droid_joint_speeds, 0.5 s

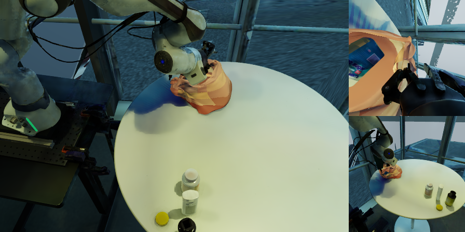R joints -3 30 25 -113 102 153 -55, 644 321 126, 43 76 -49, 13 48 87, 50. Camera 655 -604 862, -11 63 -77, 98 18 0

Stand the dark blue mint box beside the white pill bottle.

[-0.11, -0.35, -0.08, -0.14, -0.74, -0.34, 0.12, 0.21]
